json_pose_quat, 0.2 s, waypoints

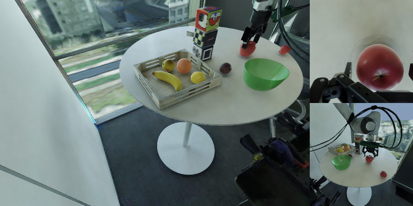R 618 -209 57, -2 0 -100, -12 99 0, 88. Camera 162 535 449, 63 -26 -73, -45 -89 -7
{"arm": {"position": [0.618, -0.209, 0.057], "rotation": [0.012, 0.061, -0.998, -0.002], "gripper": 0.088}}

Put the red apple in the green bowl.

{"arm": {"position": [0.624, -0.209, 0.044], "rotation": [0.001, 0.063, -0.998, 0.002]}}
